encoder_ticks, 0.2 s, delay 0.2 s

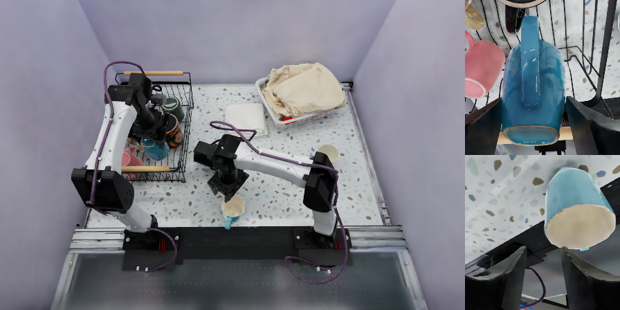R joints 66 109 100 -81 1 104, 118 46 140, 0 0 -100, -61 -79 0, 43. L joints -5 92 96 -82 -1 4, 287 287 213, 21 0 -98, -15 -99 -4, 70. Camera -183 2 957, 49 1 -87, -1 -100 -1
2798,3293,3185,1132,2055,3229,43,1993,3097,3146,1114,2036,2097,70

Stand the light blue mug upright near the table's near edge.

2796,3289,3068,1251,2050,3227,42,1982,3072,2959,1270,2032,2081,30
